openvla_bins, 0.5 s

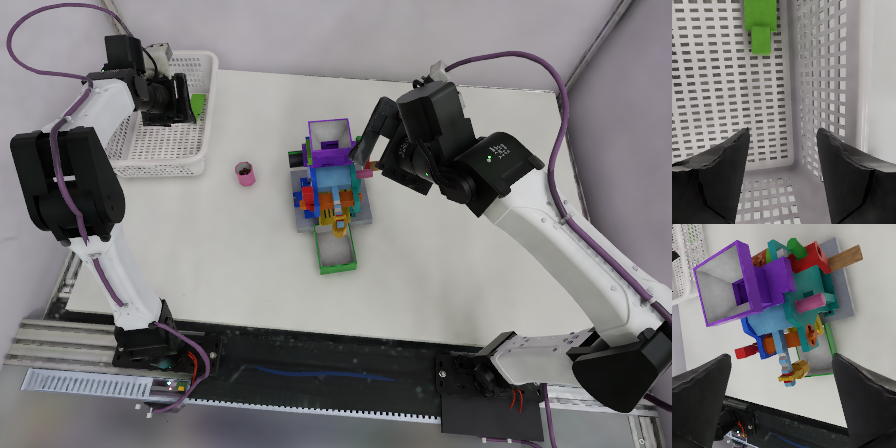R 69 -103 682, -29 -32 90, 85 34 39, 85. L -354 -238 933, 11 -19 98, 99 -5 -12, 55. Camera 829, 1 -46 -89

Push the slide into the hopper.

127 128 128 128 127 128 255 122 123 159 127 115 135 165
